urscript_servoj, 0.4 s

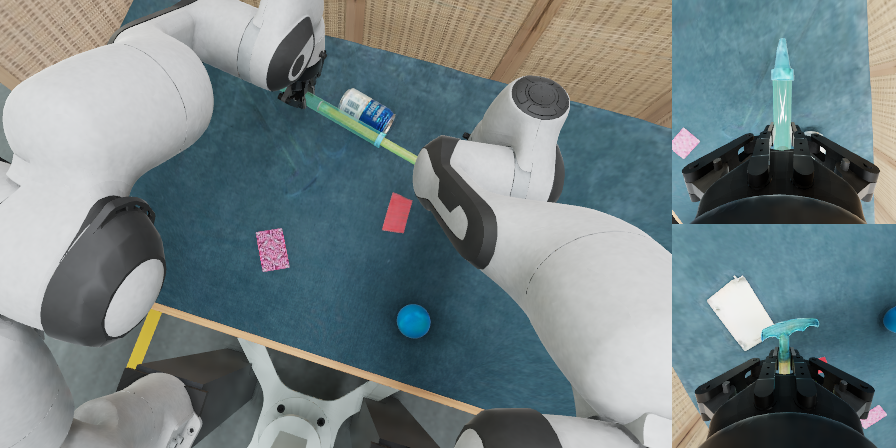R joints -1 19 5 -122 -3 141 67, 568 -210 106, -1 -1 -100, -96 28 1, 16. L joints -8 34 -2 -97 1 130 -129, 668 139 116, 0 0 -100, 96 -28 -1, 23. Camera 244 -45 905, 23 6 -97, 27 -96 0
servoj([-0.0238, 0.3325, 0.0948, -2.1376, -0.0566, 2.4587, 1.1762]) # right
rq_move(207) # right
servoj([-0.1395, 0.5902, -0.0280, -1.6869, 0.0246, 2.2711, -2.2570]) # left
rq_move(186) # left

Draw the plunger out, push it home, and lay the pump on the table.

servoj([-0.1166, 0.2545, 0.0613, -2.2395, -0.0217, 2.4898, 1.0397]) # right
rq_move(255) # right
servoj([-0.1352, 0.5980, -0.0339, -1.6815, 0.0239, 2.2752, -2.2403]) # left
rq_move(254) # left
